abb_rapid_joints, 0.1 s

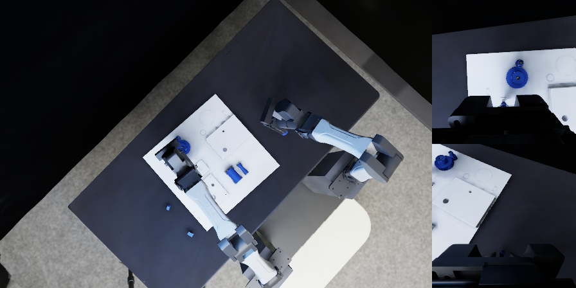R joints 5 96 53 -14 -9 -13, 362 -203 31, 52 19 -83, 35 -94 0, 32. L joints -10 136 119 -50 0 0, 505 156 47, 37 -7 -92, -18 -98 0, 10. Camera 402 99 1428, 5 -6 -100, -75 -66 0
T_ROB_R: MoveAbsJ [4.7,96.3,53.3,-14.3,-8.8,-13.0], vmax, fine, tool0;
T_ROB_R: g_MoveTo 31.7;
T_ROB_L: MoveAbsJ [-10.3,135.9,118.5,-50.4,0.2,-0.2], vmax, fine, tool0;
T_ROB_L: g_MoveTo 10.3;

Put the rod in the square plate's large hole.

T_ROB_R: g_MoveTo 31.9;
T_ROB_L: MoveAbsJ [-10.2,135.9,117.6,-49.5,0.3,-0.3], vmax, fine, tool0;
T_ROB_L: g_MoveTo 0.0;
